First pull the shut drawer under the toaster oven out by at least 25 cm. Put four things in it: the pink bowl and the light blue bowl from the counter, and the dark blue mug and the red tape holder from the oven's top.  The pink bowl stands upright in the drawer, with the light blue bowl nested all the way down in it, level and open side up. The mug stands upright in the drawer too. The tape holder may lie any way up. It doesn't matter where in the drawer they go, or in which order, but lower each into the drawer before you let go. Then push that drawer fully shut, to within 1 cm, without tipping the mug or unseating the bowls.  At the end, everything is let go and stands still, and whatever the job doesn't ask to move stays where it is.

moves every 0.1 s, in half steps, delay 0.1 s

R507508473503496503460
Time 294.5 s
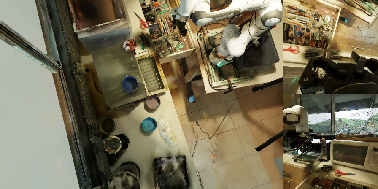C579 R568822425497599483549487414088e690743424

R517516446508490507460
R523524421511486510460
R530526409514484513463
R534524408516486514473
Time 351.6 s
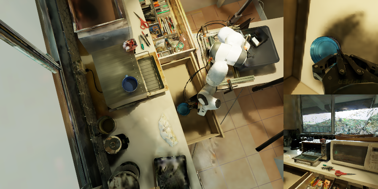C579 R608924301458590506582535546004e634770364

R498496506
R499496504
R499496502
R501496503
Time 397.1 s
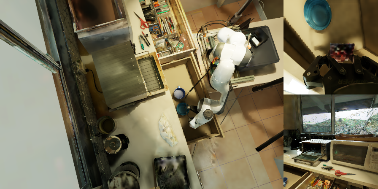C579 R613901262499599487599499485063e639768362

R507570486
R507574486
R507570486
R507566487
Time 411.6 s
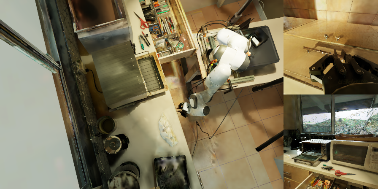C579 R584917293460591512531526408024e640772358

R597412562503504497540
R598414564501504496540
R583436559501504496535
R566458553503502497525
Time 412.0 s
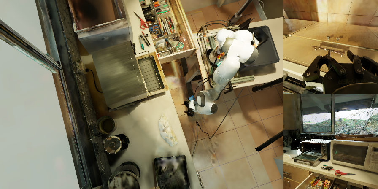C579 R594902295459591512530525408068e647761366

R549480547503502497515
R540496542503502497505
R536502536
R535502533
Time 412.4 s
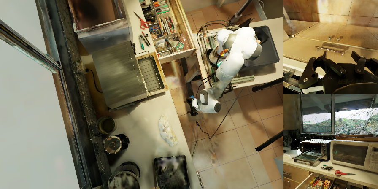C579 R597898298459591512529525408088e650757370

R531498528
R522496521
R512496513
R506498506
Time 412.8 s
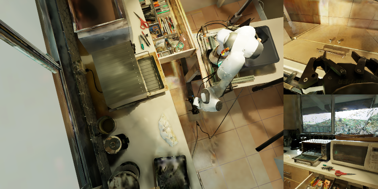C579 R600898301461591513530526408088e651756371

hold
hold
R497504497
R497504497
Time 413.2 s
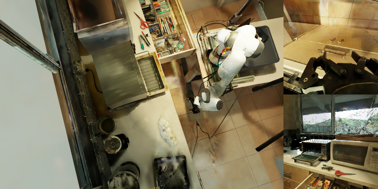C579 R601897302461591513529526408088e651755372

R497504497
R497504497
R497504497
R498504495
R497504497
R497504497
R497504497
R498502495
R496502494
R496500494
R497500497
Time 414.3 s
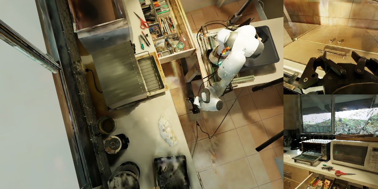C579 R601898302461591513529526408088e651755372

hold
hold
hold
hold
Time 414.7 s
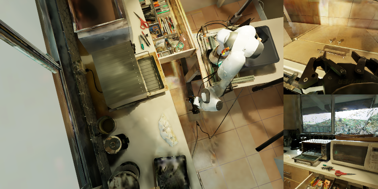C579 R601898301461591513529526408088e651755372

hold
hold
hold
hold
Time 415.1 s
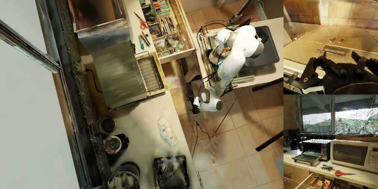C579 R601898301461591513529526408088e651755372

done
